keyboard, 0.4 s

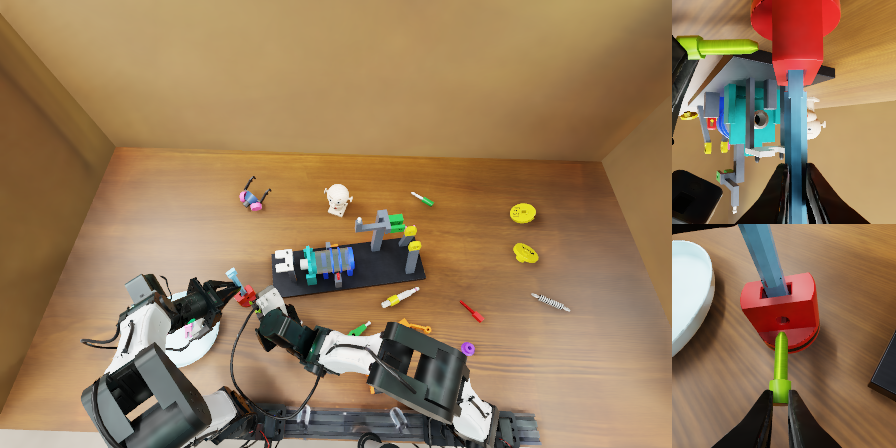R -184 860 221, -65 59 49, 72 25 65, 11. L -240 789 267, 63 52 58, -67 -1 74, 11. Camera 895, 0 87 49, 100 0 0

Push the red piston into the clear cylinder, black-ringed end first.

R> a5 f1 w5 x11 L> f1 x11
